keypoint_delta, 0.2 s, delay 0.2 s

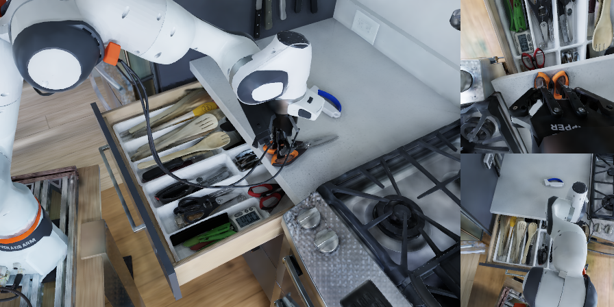R 129 777 688, 1 100 0, -30 0 95, 31. Camera 798, 0 75 66, 100 0 0

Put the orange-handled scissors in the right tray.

R481445490489501528507500470
